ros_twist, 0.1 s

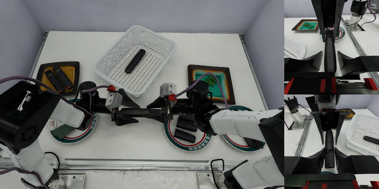R 247 -31 109, 9 98 -20, 100 -9 -1, 33. L 251 19 84, -10 -99 -8, -100 10 1, 55. Camera 1 5 707, 47 -1 -88, -2 -100 1

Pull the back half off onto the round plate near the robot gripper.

right_twist: {linear: {x: 0.000, y: 0.000, z: 0.000}, angular: {x: 0.00, y: 0.00, z: 0.00}}
right_gripper: {position: 0.020}
left_twist: {linear: {x: -0.004, y: 0.001, z: -0.005}, angular: {x: 0.00, y: 0.00, z: 0.00}}
left_gripper: {position: 0.056}
